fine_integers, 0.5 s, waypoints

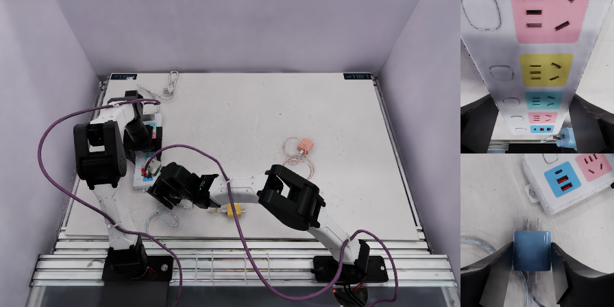R 228 254 42, 32 75 -58, 92 -39 0, 42. L 365 331 23, 0 -3 -100, 7 -100 3, 80. Camera -179 11 962, 52 3 -86, 1 -100 -3
22839,25407,4195,-20084,-13375,-10456,4216,36542,33139,2342,31119,1146,25,7978

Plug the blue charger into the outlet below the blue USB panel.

27875,23388,4341,-17370,-15804,-9020,0,36518,33137,2336,31118,1131,12,6264
